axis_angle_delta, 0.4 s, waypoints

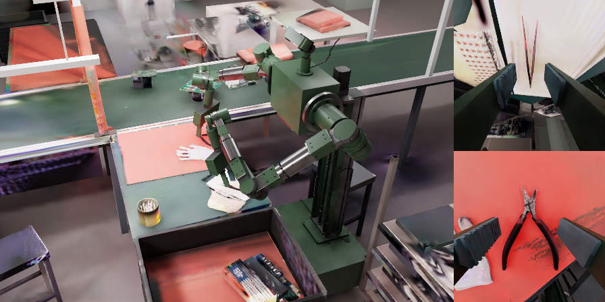R 323 -368 40, 12 -14 -98, -80 -61 -1, 76. L 340 56 42, -23 25 -94, -76 -65 1, 39. Camera 863 1477 1233, -28 -78 -56, -94 34 0

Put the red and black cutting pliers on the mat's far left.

right position: -0.1 0.3 -1.8; rotation: -0.47 0.69 0.56 0.6; gripper: 7.6
left position: 3.0 7.4 5.1; rotation: -0.56 -0.41 -0.72 9.0; gripper: 8.6
